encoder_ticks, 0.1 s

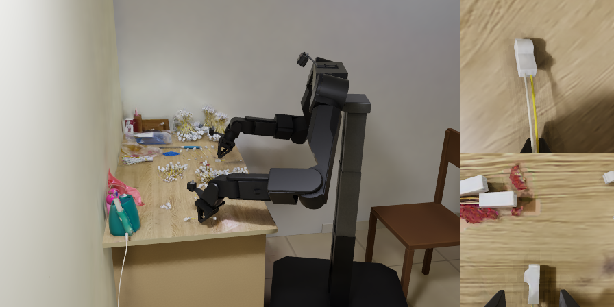R joints -16 28 17 -90 -31 -1 70, 469 -268 36, 46 12 -88, 25 -97 0, 32. L joints 13 -47 -22 85 47 -13 -56, 430 366 23, 42 -18 -89, -41 -91 -1, 3. Camera 123 1777 798, 13 -93 -34, -99 -14 0
1869,2370,2241,1018,1692,2034,2841,32,2195,1510,1800,3016,2577,1895,1414,3

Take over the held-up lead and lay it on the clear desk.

1871,2370,2241,1018,1692,2037,2837,34,2199,1516,1794,3009,2581,1890,1411,0
